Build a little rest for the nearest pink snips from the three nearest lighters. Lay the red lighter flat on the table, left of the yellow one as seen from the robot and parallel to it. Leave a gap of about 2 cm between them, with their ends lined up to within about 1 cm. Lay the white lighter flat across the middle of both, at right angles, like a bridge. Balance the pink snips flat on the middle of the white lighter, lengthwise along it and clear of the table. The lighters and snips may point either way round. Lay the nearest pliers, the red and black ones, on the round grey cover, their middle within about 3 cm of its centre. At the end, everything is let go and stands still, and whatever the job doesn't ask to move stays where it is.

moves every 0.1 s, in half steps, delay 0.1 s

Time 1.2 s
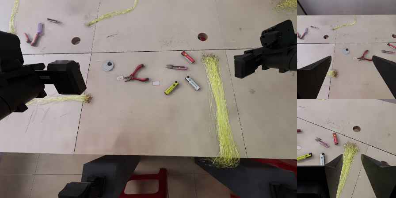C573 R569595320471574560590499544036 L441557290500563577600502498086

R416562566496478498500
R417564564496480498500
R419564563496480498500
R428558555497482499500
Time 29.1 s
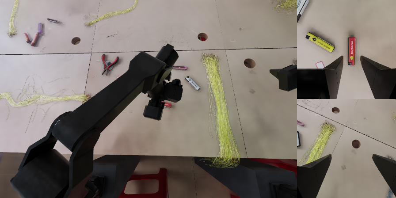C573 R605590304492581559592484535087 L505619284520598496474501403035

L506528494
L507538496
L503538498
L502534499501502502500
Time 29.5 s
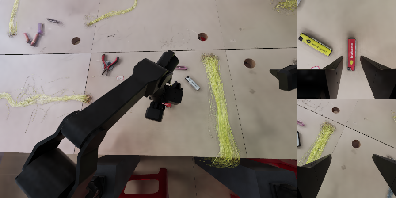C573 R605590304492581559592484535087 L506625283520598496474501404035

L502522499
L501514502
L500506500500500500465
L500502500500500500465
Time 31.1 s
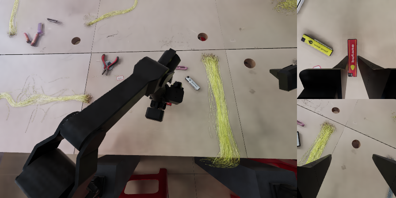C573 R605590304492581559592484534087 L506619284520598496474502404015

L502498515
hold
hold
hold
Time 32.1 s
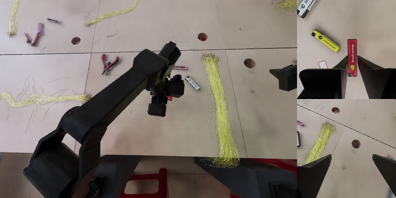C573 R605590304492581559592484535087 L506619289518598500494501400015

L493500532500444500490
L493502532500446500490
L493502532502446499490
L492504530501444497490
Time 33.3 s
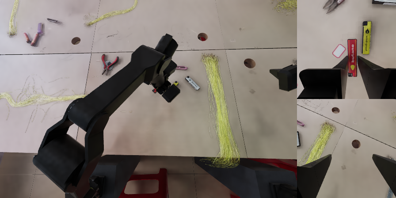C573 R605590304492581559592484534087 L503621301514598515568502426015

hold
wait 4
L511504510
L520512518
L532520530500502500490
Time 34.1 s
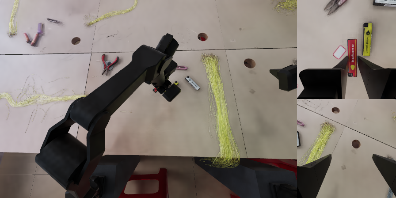C573 R605590304492581559592484534087 L505622303514598515568502427015

L537526534500504500490
L527526526
L516524516
L506518506
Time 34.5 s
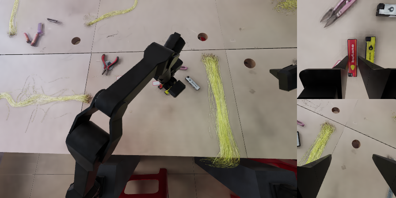C573 R605590304492581559592484534087 L511627308514598515567502426015

L501510502
L500506500
hold
L500500500500502500517
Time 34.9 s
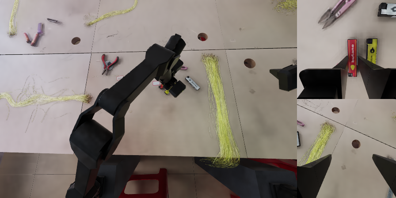C573 R605590304492581559592484534087 L511628309514598515567502426015

L501502497498502501517
L500500500500500500516
hold
hold
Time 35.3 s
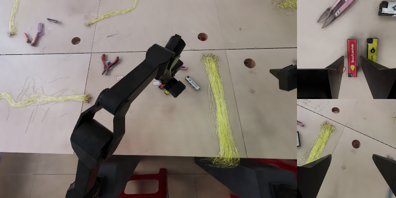C573 R605590304492581559592484534087 L511629309514598515566502425030

hold
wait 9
L500490500
L502478499
R484508500498496501493 L500442500500502500507
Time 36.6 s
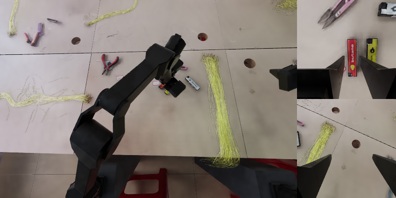C573 R605590304492581559592484534087 L511627308514598515566502425030

R466514502497494502493 L496416498500502500507
R427532502493488504481 L497390499505500497517
R394546502487482505483 L498380497507498496513
R379552504487480505472 L492380498514498492520
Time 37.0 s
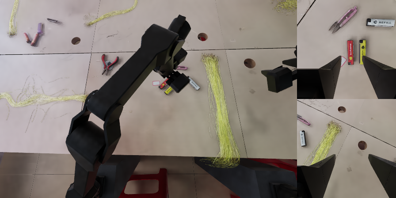C573 R592596304486583554590488543051 L511607309515597517566503425052

R381550503487480505490 L482380497517498490511
R381550503486482504485 L441422498506488499520
R381550503486484504500 L402460496492480507511
R381552503487486501500 L379490496491476505517
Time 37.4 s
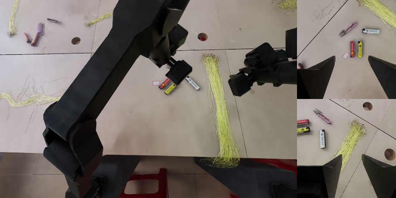C573 R568606304477588543584495554031 L501590308516596522571505430079

R384554504487486501505 L375498498497474502508
R400548504488488500500 L378502498503474501506
R415542502490492499500 L378500498504472500500
R444530501493496500500 L376500499504470500500
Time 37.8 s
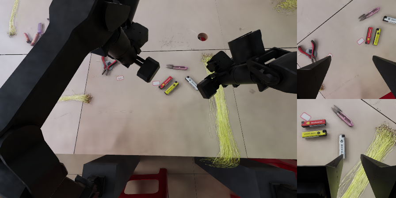C573 R548616305475591534579499561036 L476590308511596525583505445087

R465518500 L376500499505470501500
R487510501 L377500497505468501500
R493502500 L376502495504468502500
L393500496503472501500
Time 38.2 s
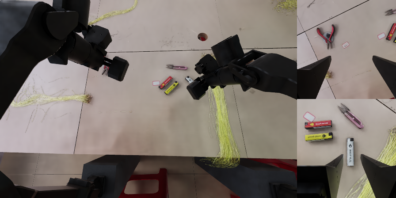C573 R544619305475591532579500562036 L451589307504595529593507464087

L408500499503476501500
L441500498503484501500
L461502497500490500500
L484500500
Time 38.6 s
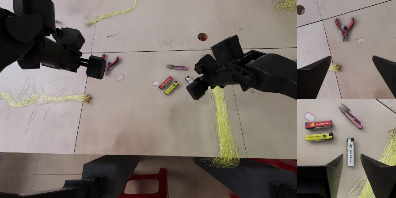C573 R544619305475591532579500562036 L437589307500595531597508477087

L496500500
hold
hold
hold
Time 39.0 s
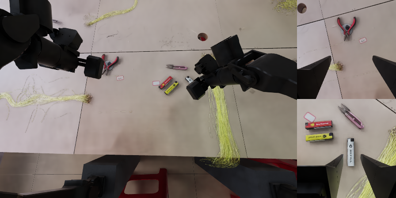C573 R544619305475591532579500562036 L437589307500595531597508477087

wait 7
R498508504
R494516506
R492528510
R490534511
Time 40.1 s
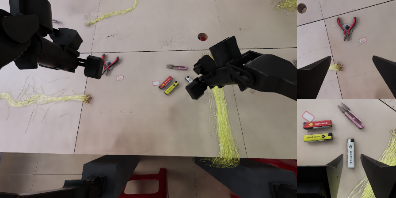C573 R543622306475591532579500562036 L437589306500595531597508477087

R492538507
R496534505
R497524502
R501514502
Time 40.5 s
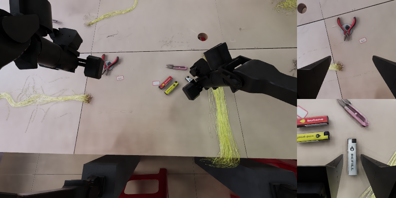C573 R542628307475591532579500562036 L437589306500595531597508477087

R500506500500498500465
R501502502500500500465
R499502498500500500480
R499500498500500500487
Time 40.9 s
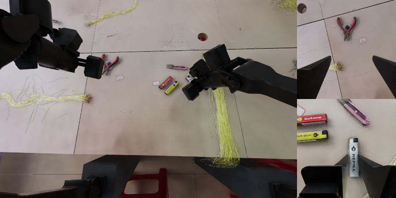C573 R542629307475591532579500562015 L437589306500595531597508477087

R500500500500500500487
R500500500500500500487
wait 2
R499492498
R500486500
R501460502
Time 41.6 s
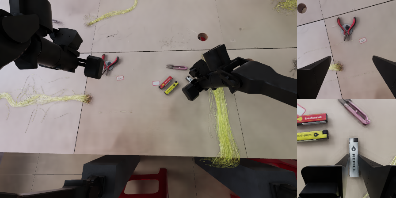C573 R542628306475591532579500562015 L437589306500595531597508477087

R498442501
R488454500
R480480498
R483494499
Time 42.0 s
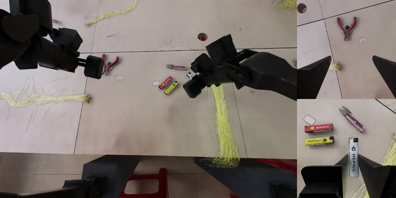C573 R540620306475591532579500562015 L437589306500595531597508477087

R496498500
hold
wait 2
R489498497500498500490
R476494491
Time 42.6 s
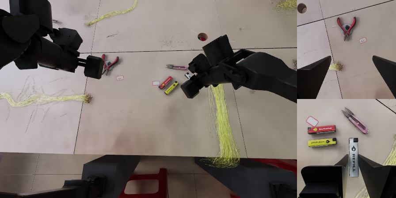C573 R539620306475591532578500562015 L437589306500595531597508477087

R447490481500492500490
R422488470500488500490
R423494472500488500490
R434500474500492500490
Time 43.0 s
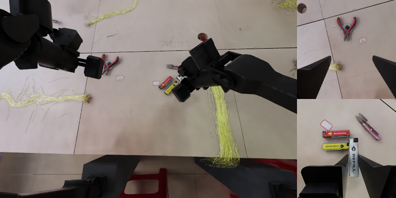C573 R525618301472591530574500568015 L437589306500595531597508477087

R458500488500496500490
R472500491
R488500496
R496500498
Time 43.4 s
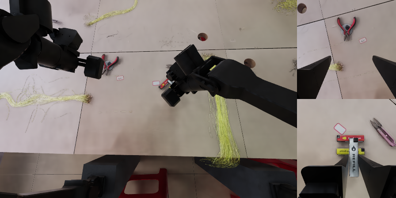C573 R519619299472592529573500569015 L437589306500595531597508477087

hold
hold
hold
R499498503
R500498500
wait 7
R492504507
R484512516
R478520525
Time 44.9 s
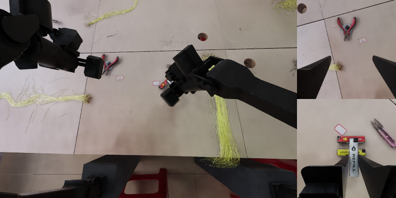C573 R518620300472591530573500569015 L437589307500595531597508477087

R473524525
R479522519
R490524511
R496518505
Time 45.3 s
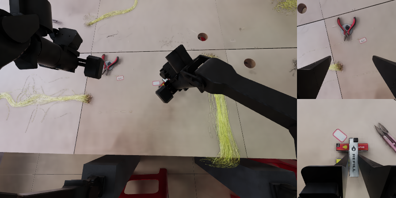C573 R514625304472592529572500569015 L437589307500595531597508477087

R498510504
R500504500
hold
R500502500500500500517
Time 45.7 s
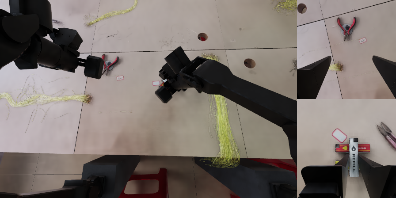C573 R514626304472591529573500569015 L437589307500595531597508477087

R500500500500500500517
R500502500500500500516
hold
hold
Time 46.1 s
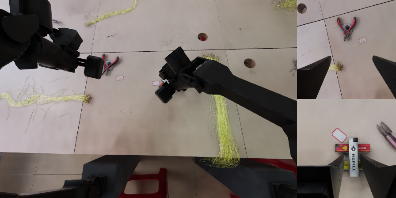C573 R514626304472591529573500569030 L437589307500595531597508477087

hold
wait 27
R502490499
R502478499
R516458519502492503506
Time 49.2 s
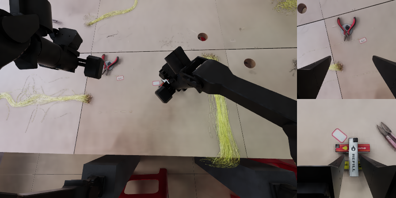C573 R514625304472592529573500569030 L437589307500595531597508477087

R530444535504486507506
R553462566508472514510
R566486584512464516507
R562504580516462516505
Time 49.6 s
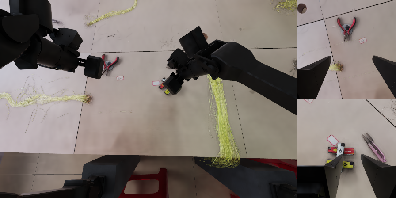C573 R523618316459587527560503580043 L437589307500595531597508477087

R553510569517470513500
R531508544512480509500
R522504529509486507500
R508500514505492504500
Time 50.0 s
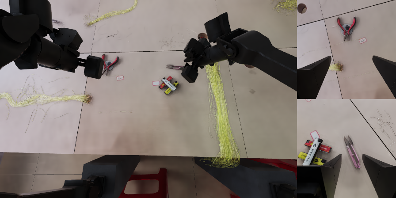C573 R531620326449581527547500588043 L437589307500595531597508477087

R502500503
hold
hold
hold
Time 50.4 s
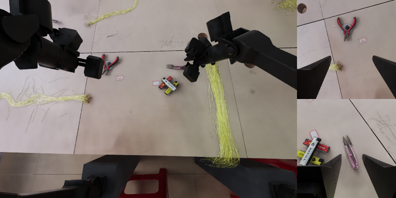C573 R531620327447581526545500589043 L437589307500595531597508477087

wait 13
R495510503
R490518506
R488530507500502500500
R484536507500504500500
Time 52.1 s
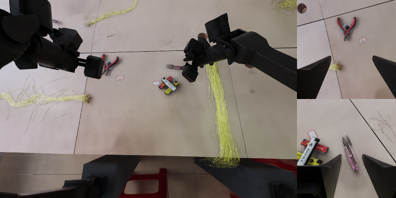C573 R530623328447581527545500589043 L437589307500595531597508477087

R488536507
R494534506
R497522502
R498516501
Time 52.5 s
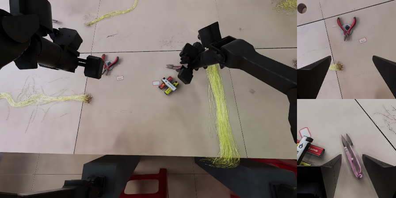C573 R528629328448581528547500589043 L437589307500595531597508477087

R500506500
R499504498
R502508499497500499460
R502504499497500499460
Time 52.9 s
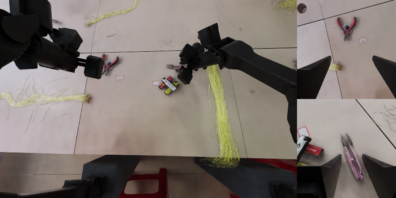C573 R527629328447580528546500589028 L437589307500595531597508477087

R502506499499500498473
R502506499499500498489
R501504497500500500489
R500502500500500500489
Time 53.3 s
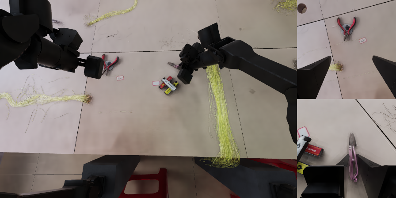C573 R528629329447580528547500588012 L437589307500595531597508477087

hold
hold
R502494499
R502486499
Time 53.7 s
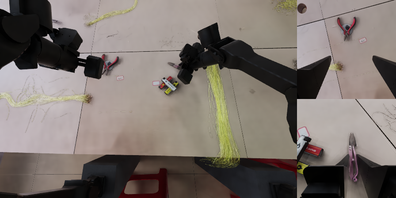C573 R528629329448580528547500588012 L437589307500595531597508477087

R502464499
R498440497500502500490
R494450490
R491474482
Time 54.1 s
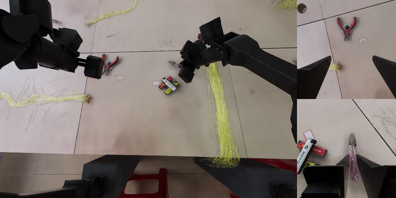C573 R528622327448581528547500588012 L437589307500595531597508477087

R494494485
R498494497
R499490503
R499492503
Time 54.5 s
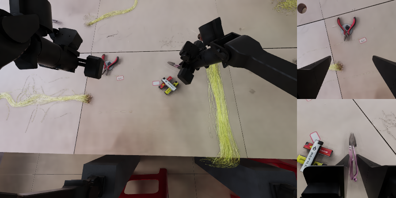C573 R527622325449581527547500588012 L437589307500595531597508477087

R498490501
R499492503
R497492502
hold
hold
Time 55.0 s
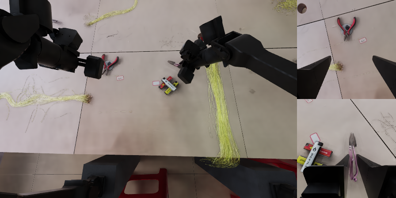C573 R527621326448581528547500588012 L437589307500595531597508477087

hold
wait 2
R502494487500504500490
R502484473498510501490
R503474438498524501490
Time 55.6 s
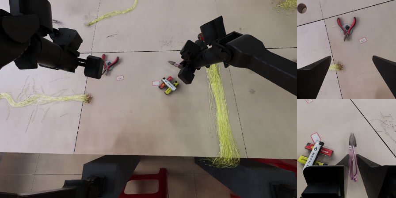C573 R527620323449581529550500587012 L437589307500595531597508477087

R505470411497536499490
R505482411498536501490
R505496422499530503490
R504502449500518504490
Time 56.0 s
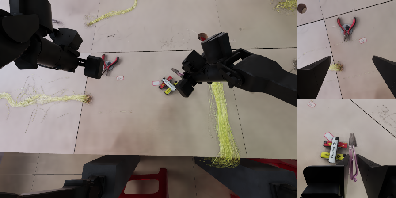C573 R528616307458582539568500573012 L437589307500595531597508477087

R503504466501512502490
R501500486
R500500496
hold
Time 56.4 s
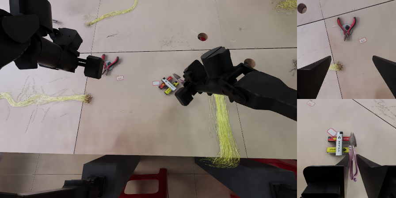C573 R529616302460581542572500569012 L437589307500595531597508477087

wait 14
R487504498
R474508492
R458510492
R448514494
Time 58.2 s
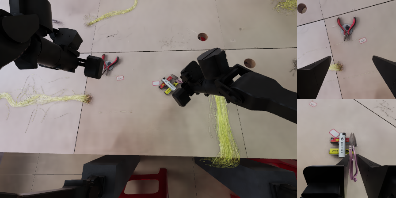C573 R524617301459581542572500570012 L437589307500595531597508477087

R451516499
R456518505
R476518510
R486516511
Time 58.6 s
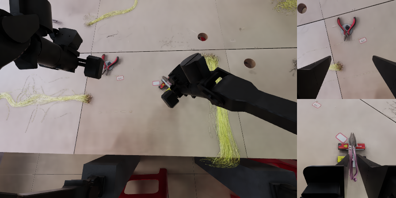C573 R515620302460581542572499570012 L437589307500595531597508477087

R495514508
R497512502
R498506501
R500506500
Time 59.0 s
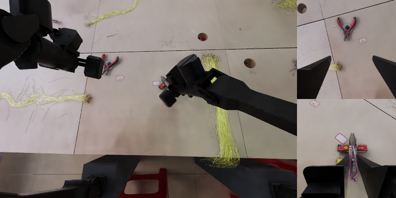C573 R515623303460581542572499570012 L437589307500595531597508477087

R500504500
hold
R500502500498500501518
R500502500498500501518
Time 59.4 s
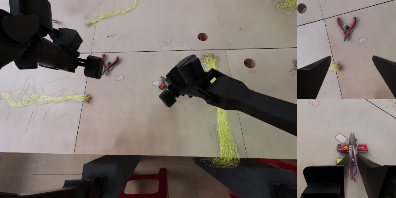C573 R515623303460581542572499569013 L437589307500595531597508477087

R500500500500500500517
hold
hold
hold
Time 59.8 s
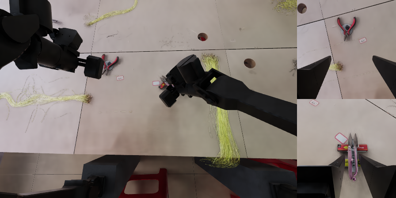C573 R515623303459581542572500569029 L437589307500595531597508477087

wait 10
R500488500
R502476499
R502442499500500500524
R503414498500500500523
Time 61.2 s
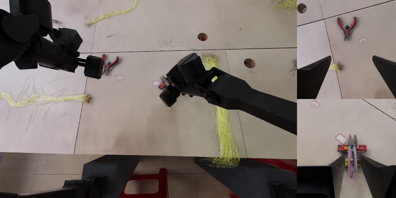C573 R515618303460581542572500569041 L437589307500595531597508477087

R518400483501500502540
R532404467500500500531
R546448452500500500522
R552486443
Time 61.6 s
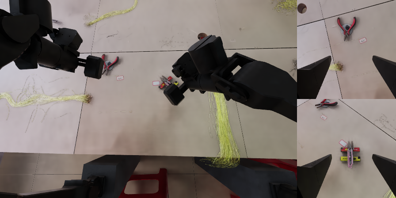C573 R520600297459581543572500569088 L437589307500595531597508477087

R539506456
R529502474
R512498488
R502500496
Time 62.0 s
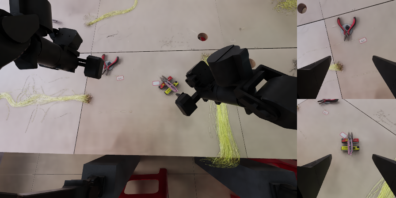C573 R526601291459581542572500569086 L437589307500595531597508477087

hold
hold
hold
hold
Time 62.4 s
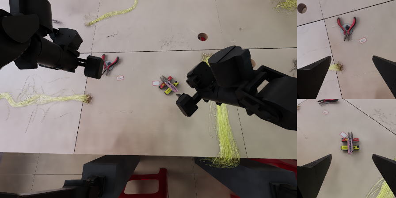C573 R526601291459581543572500569086 L437589307500595531597508477087

hold
hold
hold
hold
